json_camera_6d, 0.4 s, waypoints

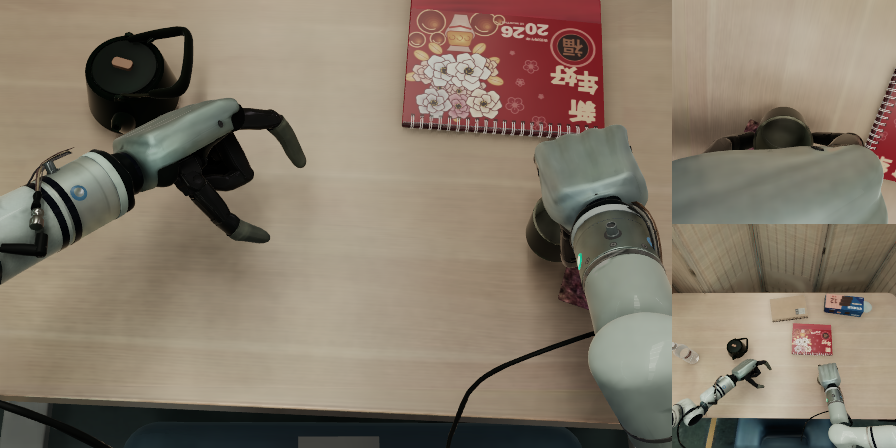R 207 -2 855, -9 42 90, -13 -90 41, 55, tips -14 84 130, -25 130 146, -29 68 88, -42 76 75, -56 79 64. L -53 -26 825, 78 51 36, 37 -84 39, 70, tips -12 78 135, 1 139 148, 13 72 90, 29 79 81, 45 83 69. Camera 847, 1 -42 -91
{"right": {"position": [0.207, -0.002, 0.855], "rotation": [-0.988, 0.080, -0.135, -0.130, -0.902, 0.412], "gripper": 0.055, "thumb": [-0.014, 0.084, 0.130], "index": [-0.025, 0.130, 0.146], "middle": [-0.029, 0.068, 0.088], "ring": [-0.042, 0.076, 0.075], "little": [-0.056, 0.079, 0.064]}, "left": {"position": [-0.053, -0.026, 0.825], "rotation": [-0.500, 0.176, 0.848, 0.370, -0.842, 0.393], "gripper": 0.070, "thumb": [-0.012, 0.078, 0.135], "index": [0.001, 0.139, 0.148], "middle": [0.013, 0.072, 0.090], "ring": [0.029, 0.079, 0.081], "little": [0.045, 0.083, 0.069]}}

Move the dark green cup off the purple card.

{"right": {"position": [0.134, -0.004, 0.877], "rotation": [-0.982, 0.108, -0.158, -0.165, -0.896, 0.412], "gripper": 0.040, "thumb": [-0.014, 0.084, 0.130], "index": [-0.025, 0.130, 0.146], "middle": [-0.029, 0.068, 0.088], "ring": [-0.042, 0.076, 0.075], "little": [-0.056, 0.079, 0.064]}, "left": {"position": [-0.053, -0.026, 0.825], "rotation": [-0.500, 0.176, 0.848, 0.370, -0.842, 0.393], "gripper": 0.067, "thumb": [-0.012, 0.078, 0.135], "index": [0.001, 0.139, 0.148], "middle": [0.013, 0.072, 0.090], "ring": [0.029, 0.079, 0.081], "little": [0.045, 0.083, 0.069]}}
